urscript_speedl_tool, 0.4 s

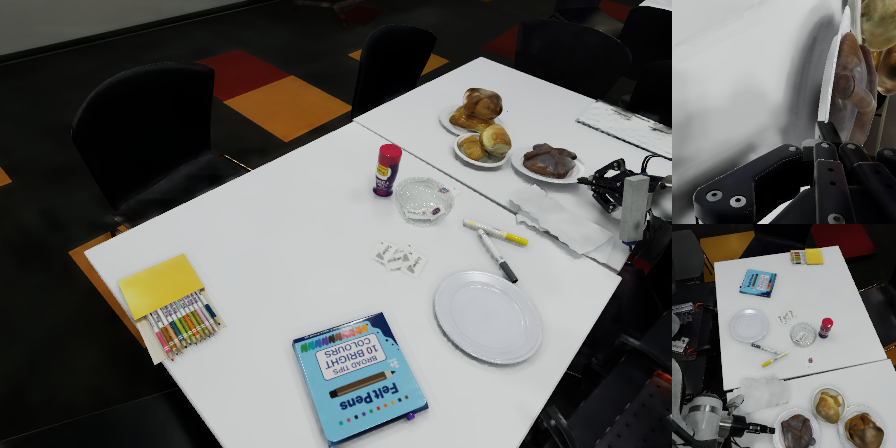R 643 579 762, -42 44 79, -20 -90 40, 2. Camera 618, 5 71 70, 100 -7 0

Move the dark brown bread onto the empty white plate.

speedl(in_tool([0.000, 0.103, -0.044, -0.17, -0.01, 0.00]), a=5)
rq_move(255)
